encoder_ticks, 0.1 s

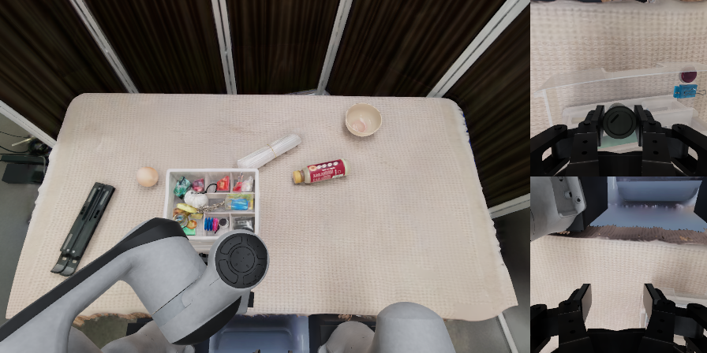R joints 90 -59 7 -167 -10 98 -132, 34 -38 276, 27 -15 -95, -1 99 -16, 48. L joints -35 -32 -16 -173 3 137 87, 206 67 144, 8 19 -98, 4 98 19, 27. Camera 144 -26 842, 37 1 -93, 1 -100 -1
3073,1380,2124,151,1938,3167,549,48,1653,1683,1862,78,2079,3604,3039,27

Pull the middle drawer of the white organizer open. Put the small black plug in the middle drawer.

3073,1380,2124,151,1938,3167,549,48,1674,1737,1840,66,2100,3672,3011,0
